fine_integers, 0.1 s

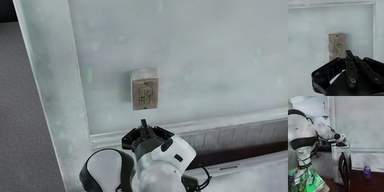R 574 -98 371, 84 45 -30, -46 89 4, 0. Camera -23 -308 1110, 67 23 -71, 33 -94 0
57411,-9831,37098,-4204,18449,3629,19

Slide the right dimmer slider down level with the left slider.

59569,-10311,37746,-4293,16988,3907,4
